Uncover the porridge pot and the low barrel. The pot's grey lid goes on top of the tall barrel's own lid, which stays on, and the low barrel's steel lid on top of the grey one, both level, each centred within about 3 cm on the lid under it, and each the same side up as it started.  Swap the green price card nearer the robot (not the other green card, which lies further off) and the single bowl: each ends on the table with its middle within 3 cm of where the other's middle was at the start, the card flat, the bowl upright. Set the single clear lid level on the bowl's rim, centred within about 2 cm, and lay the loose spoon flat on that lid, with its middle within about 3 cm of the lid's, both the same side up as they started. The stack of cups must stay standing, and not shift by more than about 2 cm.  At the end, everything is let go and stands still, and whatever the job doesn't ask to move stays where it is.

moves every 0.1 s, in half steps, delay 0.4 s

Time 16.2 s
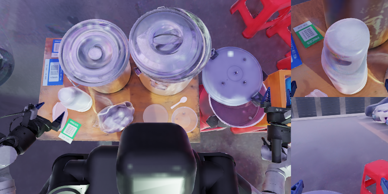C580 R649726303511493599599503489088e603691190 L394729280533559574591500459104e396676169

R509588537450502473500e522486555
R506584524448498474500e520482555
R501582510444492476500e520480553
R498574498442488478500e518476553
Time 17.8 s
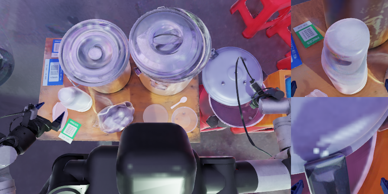C580 R656776301525590535574459552088e616677226 L394729280533559574591500459104e396676169

R500498494e500498504
hold
hold
hold
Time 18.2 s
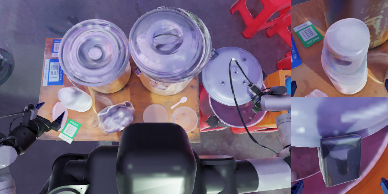C580 R656775295524594523570467563088e617674228 L394729280533559574591500459104e396676169

hold
R504508504e498508504
R512526505502502500500e491524513
R517548509e482544523
R519560507e474552532
R515554507e472546534
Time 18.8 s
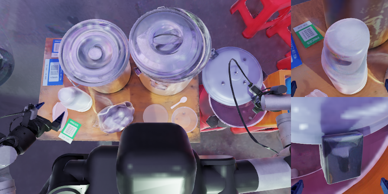C580 R656775294524595522570468564088e616674229 L394729280533559574591500459104e396676169

R508536503e480530525
R502516502e491514513
R500504502
R496502502
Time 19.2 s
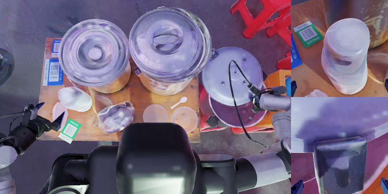C580 R660784296524594522570467564088e613681233 L394729280533559574591500459104e396676169

R496504502
R496504502
hold
hold
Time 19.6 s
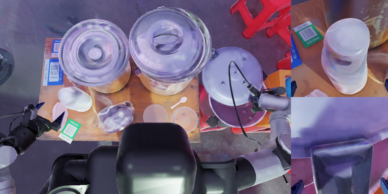C580 R661787296524594522570467563088e611684235 L394729280533559574591500459104e396676169

R500500500498500500460
R500500500498500500460
R500500500500500500460
R500502498500500500460
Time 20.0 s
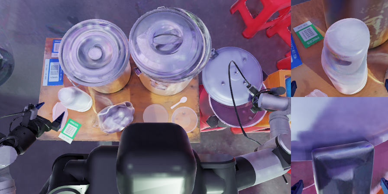C580 R660787296524594522570467563088e611684235 L394729280533559574591500459104e396676169

R500500498500500500460
R500500498500500500460
R500500498500500500460
hold
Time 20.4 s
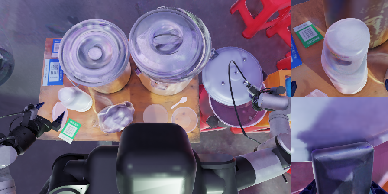C580 R660787296524595522570467563057e611684235 L394729280533559574591500459104e396676169

hold
hold
hold
R490500495500506500490
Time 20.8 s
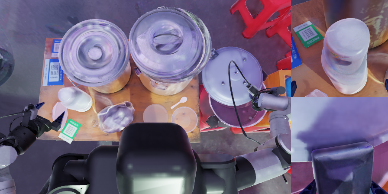C580 R660787296524594522570467563057e611684235 L394729280533559574591500459104e396676169

R479500487500512500490
R473500486500514500490
R471500488498512500490
R471500490500512502490
R471500490500512502490
R471500488500512500490
R471498488500512500490
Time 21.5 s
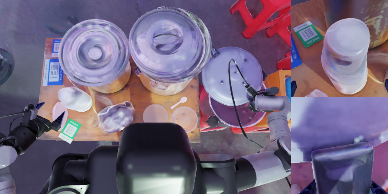C580 R657787293527594520575467557057e613683233 L394729280533559574591500459104e396676169

R473498488500512500490
R473500490500512500490
R473500488500512500490
R473498488500514502490
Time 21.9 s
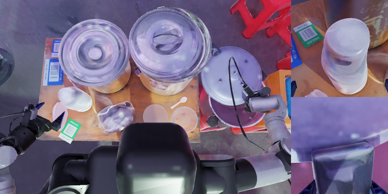C580 R651787291528594517581467549057e613682231 L394729280533559574591500459104e396676169

R473498488500514502490
R475498486500514500490
R477500484500512500490
R477500486500512500490
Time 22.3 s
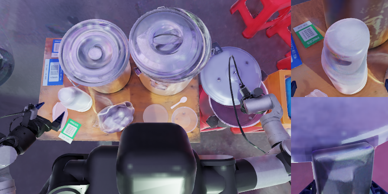C580 R646787288530594514585467541057e614681229 L394729280533559574591500459104e396676169

R477498488500512500490
R479498489500512500490
R481498491500510500490
R481498493500510500490
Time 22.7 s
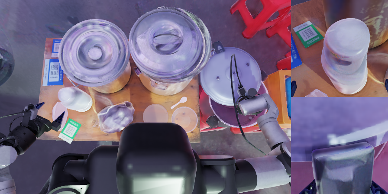C580 R641787285530595512589468532057e614681228 L394729280533559574591500459104e396676169

R483500493500508500490
R488500495500506500490
R488500497500506500490
R488500495500506500490
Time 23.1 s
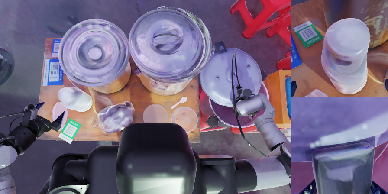C580 R637787282531595509591468525057e614682227 L394729280533559574591500459104e396676169

R488500497500506500490
R490498497500506500490
R490498497
R490500497502504500490
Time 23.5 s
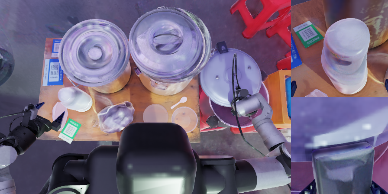C580 R634787281532595507592467521057e614682227 L394729280533559574591500459104e396676169

R492500497500506500490
R492500497
R492498497500504500490
R492500497500506500490
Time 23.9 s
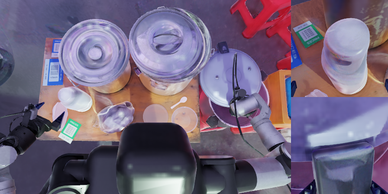C580 R632787280532595506593467517057e614683227 L394729280533559574591500459104e396676169

R492500497
R492500497500506500490
R492498497
R492498497500506500490
